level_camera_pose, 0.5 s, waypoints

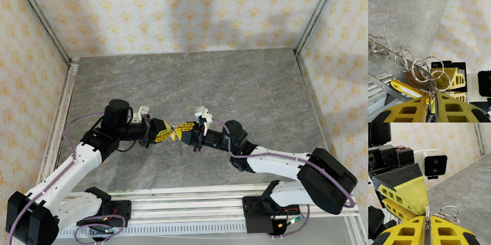R -32 748 381, -95 2 30, 28 42 86, 3. L -69 750 379, 89 40 22, 31 -88 34, 7. Camera 975, -2 88 48, 100 2 0
R492687345405502530528542586003 L483688345589540522531412534007

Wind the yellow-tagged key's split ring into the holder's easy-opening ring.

R492687345405502530528542586000
